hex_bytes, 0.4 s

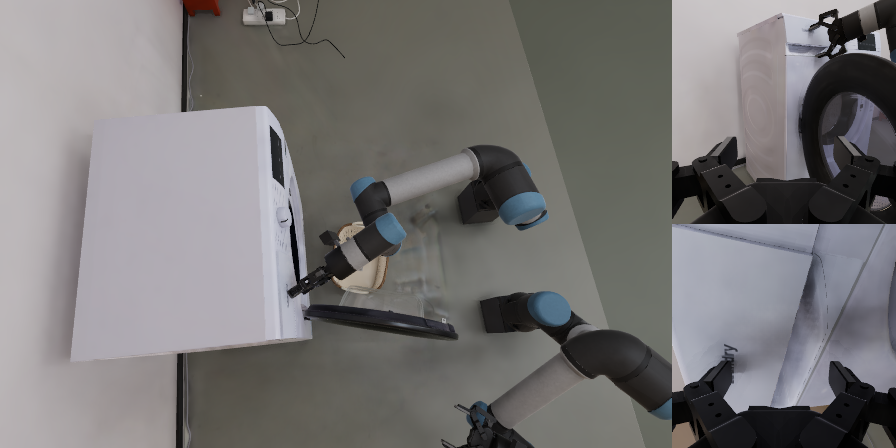R -95 947 109, -81 30 -50, 23 95 20, 85. L 301 1095 -218, -89 3 46, 46 0 89, 85. Camera 1712, 0 96 29, 100 0 0

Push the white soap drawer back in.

7FB7FC7F5800800800004800800800800800800004
